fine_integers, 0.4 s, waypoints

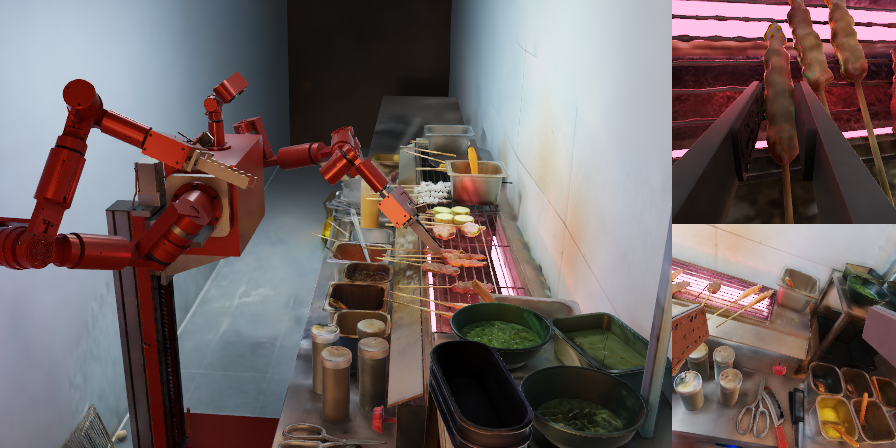R 181 -484 531, 93 -2 -38, 10 -96 27, 94. L 543 -68 252, 69 -20 -70, -13 -98 16, 18. Camera 477 -1712 904, -10 93 -34, 99 11 0
18131,-48409,53078,24469,3482,16400,9390,54256,-6772,25211,27237,-843,11156,1753

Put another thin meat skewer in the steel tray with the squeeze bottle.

18151,-48400,53061,24472,3484,16403,9390,54322,-6748,25158,27239,-780,11193,0
